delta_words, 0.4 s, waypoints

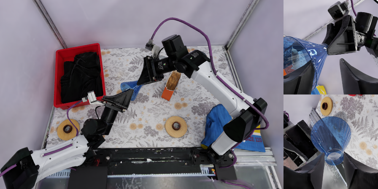R -15 585 379, -85 52 8, 49 72 49, 34. L -68 586 334, 39 -37 85, 28 -83 -49, 42. Camera 892, -2 88 48, 100 2 0

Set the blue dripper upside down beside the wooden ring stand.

R right 17 down 24 away 36 tipaway 4 cw 7 tipright 6 close 34 L left 2 down 49 away 2 tipnear 5 ccw 2 tipleft 6 close 2
